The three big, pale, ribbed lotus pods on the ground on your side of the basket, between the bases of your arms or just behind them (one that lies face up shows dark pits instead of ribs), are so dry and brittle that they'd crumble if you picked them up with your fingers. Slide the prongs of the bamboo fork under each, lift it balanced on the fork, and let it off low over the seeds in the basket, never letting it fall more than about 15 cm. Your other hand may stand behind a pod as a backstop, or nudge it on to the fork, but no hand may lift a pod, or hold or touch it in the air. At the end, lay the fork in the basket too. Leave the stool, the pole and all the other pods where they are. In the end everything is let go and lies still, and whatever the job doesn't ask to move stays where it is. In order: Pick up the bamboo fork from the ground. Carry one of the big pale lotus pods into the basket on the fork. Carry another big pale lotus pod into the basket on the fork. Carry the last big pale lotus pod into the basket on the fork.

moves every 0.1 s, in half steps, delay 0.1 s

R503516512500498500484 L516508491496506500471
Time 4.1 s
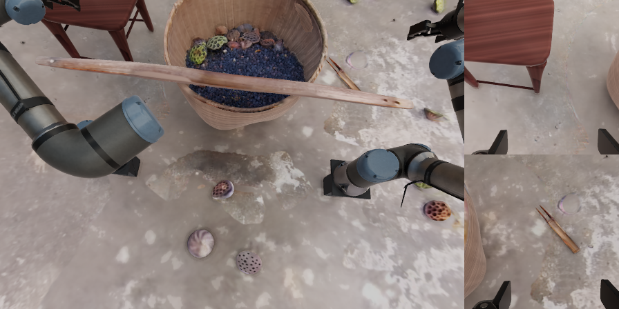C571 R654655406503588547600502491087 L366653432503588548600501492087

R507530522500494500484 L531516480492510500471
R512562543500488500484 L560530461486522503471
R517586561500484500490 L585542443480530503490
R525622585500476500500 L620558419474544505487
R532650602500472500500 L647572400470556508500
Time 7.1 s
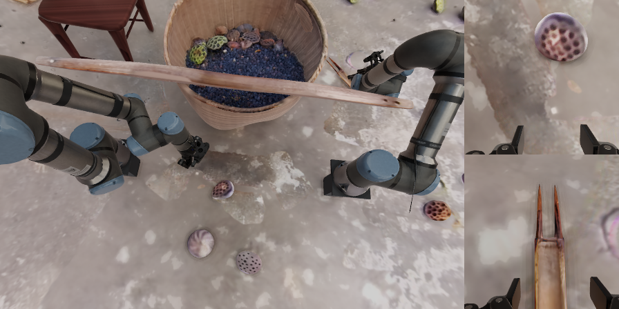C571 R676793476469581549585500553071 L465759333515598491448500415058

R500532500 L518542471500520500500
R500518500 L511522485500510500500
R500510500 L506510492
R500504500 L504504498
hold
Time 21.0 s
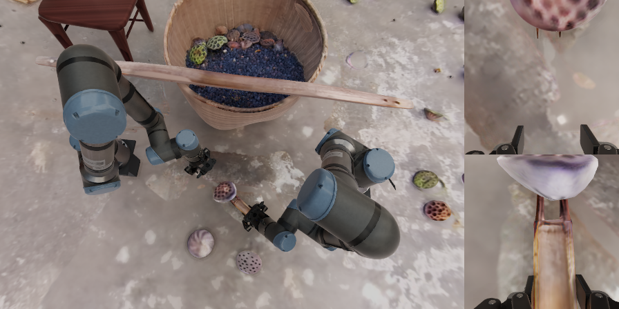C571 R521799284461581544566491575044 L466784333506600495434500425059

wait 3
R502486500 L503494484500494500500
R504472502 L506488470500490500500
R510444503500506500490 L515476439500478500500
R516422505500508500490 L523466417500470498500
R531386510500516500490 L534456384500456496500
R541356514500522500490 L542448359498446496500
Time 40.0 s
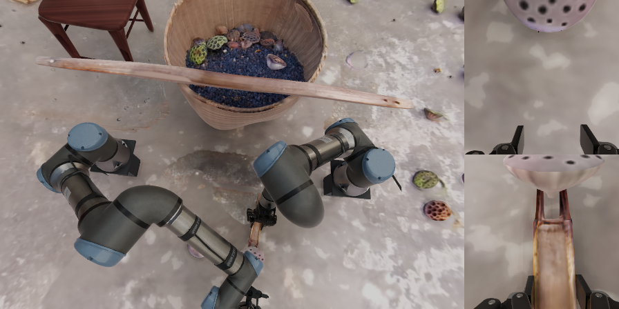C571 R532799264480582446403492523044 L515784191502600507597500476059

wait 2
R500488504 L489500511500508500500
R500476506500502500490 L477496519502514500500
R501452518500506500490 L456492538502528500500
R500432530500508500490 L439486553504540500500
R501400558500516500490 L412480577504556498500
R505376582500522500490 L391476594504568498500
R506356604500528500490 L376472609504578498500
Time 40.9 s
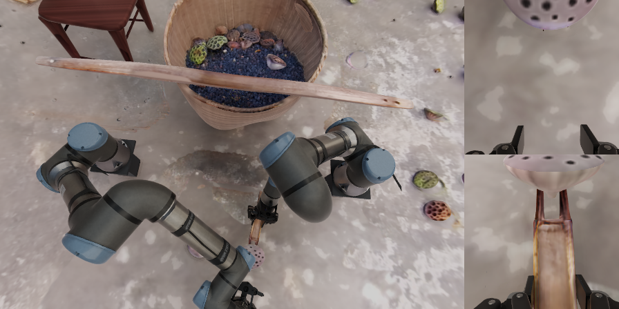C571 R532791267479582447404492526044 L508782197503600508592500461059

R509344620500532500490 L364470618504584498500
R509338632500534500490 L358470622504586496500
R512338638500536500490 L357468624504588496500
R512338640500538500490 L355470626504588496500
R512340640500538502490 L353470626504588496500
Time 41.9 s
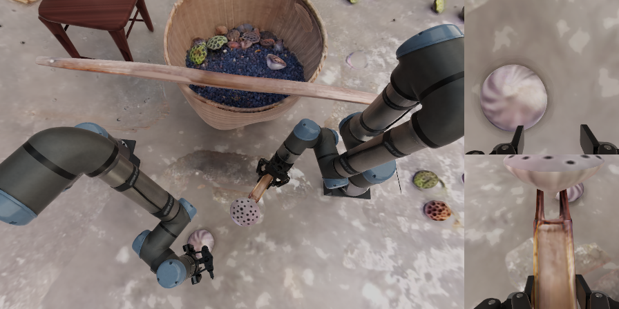C571 R534744306461582459420492559044 L466772232513599503527500404059

R505342634500540500490 L349470626502588494500
R505342634500542500490 L362474616500582494500
R503342632500542502490 L374476605500574496500
R503344632500542502490 L397482586500560496500
R503344630500542502490 L416486569500548498500
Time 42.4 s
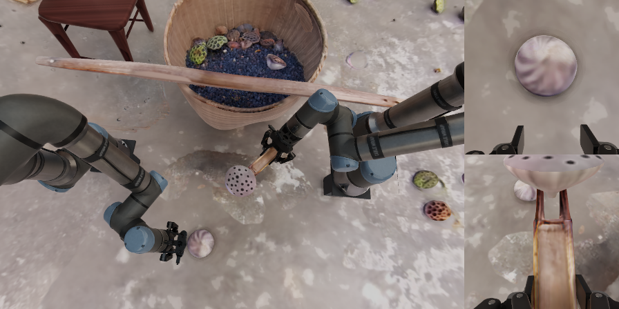C571 R535719328453582469436492576044 L443767252516599497480500402059

R503346630500542502490 L443492547500532498500
R501348630500542500490 L464496530500520498500
R501352634500540500490 L479498517500512500500
R502356638500540500490 L490500509
R502368648500536500490 L494500504
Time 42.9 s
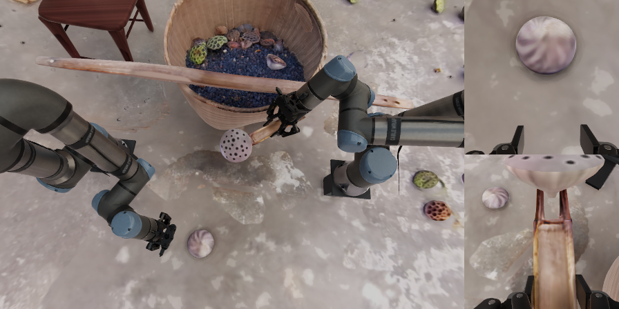C571 R535699345448582479452491587044 L437766257516598494467500406059

R503378658500534502490 L496502502
R502398674500528502490
R498414688500524500490
R495434705500518500490
R490450715500514500490
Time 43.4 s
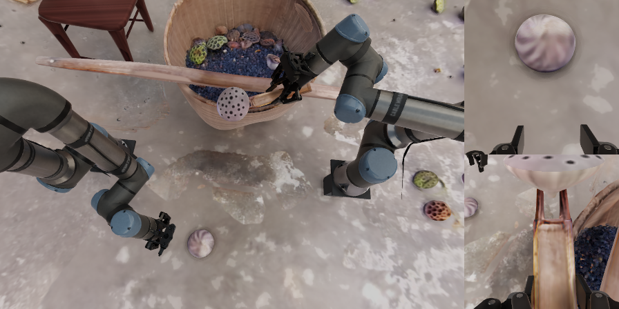C571 R534681373445582489468491594044 L436766257516599494466500406059

R486472725500510500490
R483488731500506500490
R481512731500504498490
R481530731
R480554725502504496490
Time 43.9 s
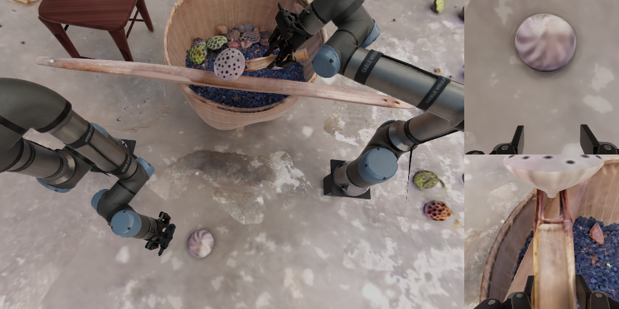C571 R531678406445583491472492596044 L436766257516599494466500406059

R480574719502504494490
R479596705502506492490
R479612695502506492490
R480628681503506490490
R481638671503506488490
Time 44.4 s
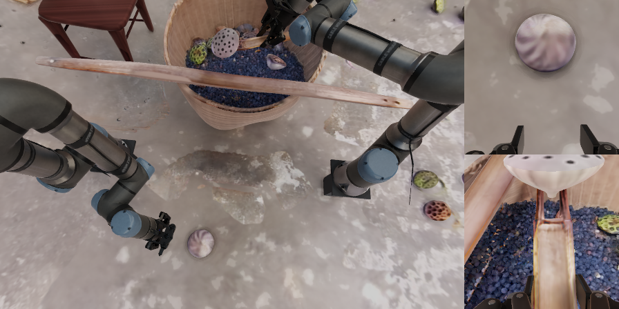C571 R528689435447585493473492596044 L436766257516599494466500406059

R482650655505506486490
R482656645505506484490
R483664627505506480490
R484668613505506478490
R485662587506504470490
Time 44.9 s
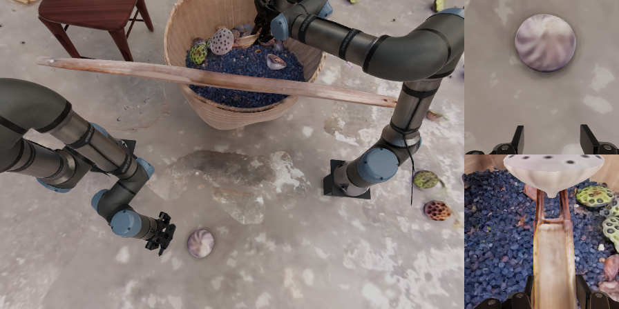C571 R525712458454589496476492597044 L436766257516599494466500406059

R486656567508502464490
R480622541512502457490
R477590521511500451490
R470544508513500445490
R462508498513500441490
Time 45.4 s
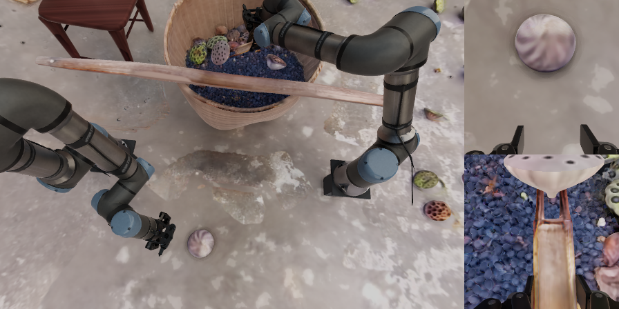C571 R523734467475597501475493597044 L436766257516599494466500406059

R454474493515500437490
R447452491514500435490
R449446491515500441490
R453446491513500449490
R467460492508500466490
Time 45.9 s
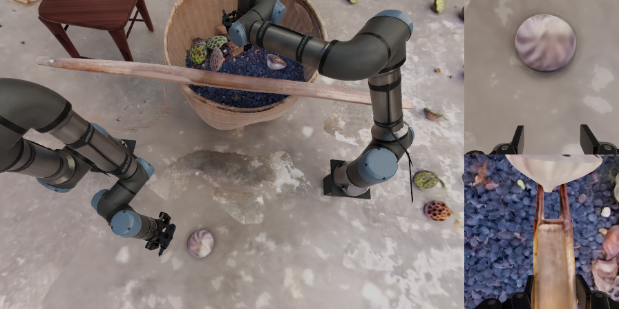C571 R516729466507599508473494596044 L436766257516599494466500406059

R478474495505500478490
R488486497503500488490
R494494498
R496498500
hold
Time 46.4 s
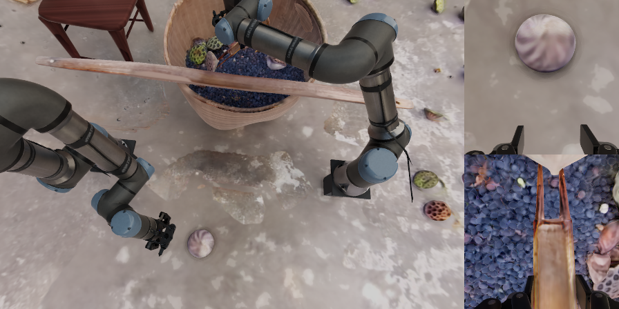C571 R513726466517598511473494596044 L436766257516599494466500406059

hold
hold
hold
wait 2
R530502506498500504490 L496520502502500504500
R559502513498500506490 L492540504502500508500
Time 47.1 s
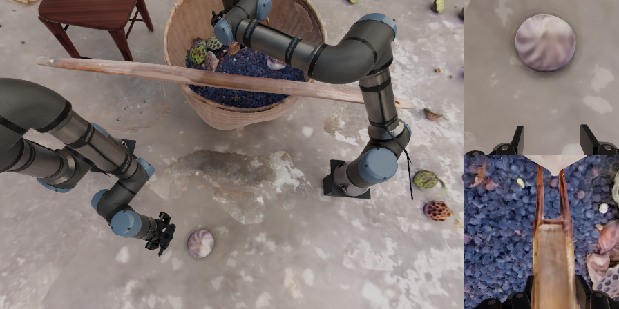C571 R513726466517598511473494596044 L436766257516599494466500406059

R611500520497500510490 L482582509507500516500
R654492530497500516490 L475614511507500522500
R667478519497502518490 L471638512509500526500
R669464509497506518490 L469652514510500528500
R647434474497510520490 L475652511509500524500
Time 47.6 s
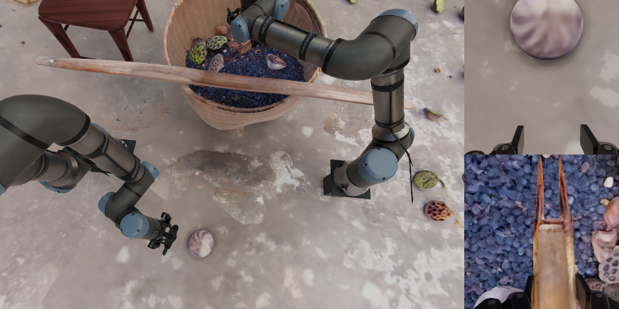C571 R531726469511599509474494596044 L433781259506600498466500406059

R627410445497516522490 L480648509507500520500
R605382406498522528490 L496634502505500512500
R589362375498526530490 L512620497502500506500
R572352348498530534490 L533590488500500498500
R561346330498532536490 L553564481498500492500
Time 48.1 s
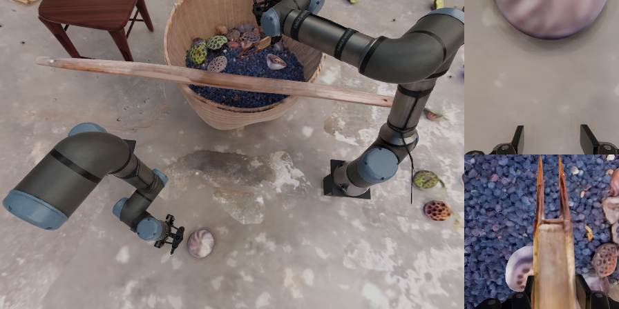C571 R547712459500600507483493598044 L431800260499600501466500406059

R546350315500534536490 L567540476495500488500
R535352304500534536490 L575524474493500484500
R523360294502532536490 L581514472493500484500
R512368289502532534490 L583510471493500482500
R500382282504530532490 L573506476495500484500
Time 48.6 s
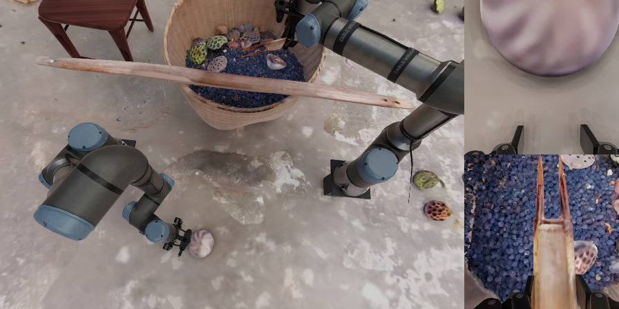C571 R554688429481598509503491600044 L442806256506600498466500406059

R490394276506530530490 L563504479495498486500
R475418271505526526490 L543504486497498490500
R465438268505524522490 L530502490498500494500
R455472266505518516490 L516502495
R449498266505514512490 L510502497
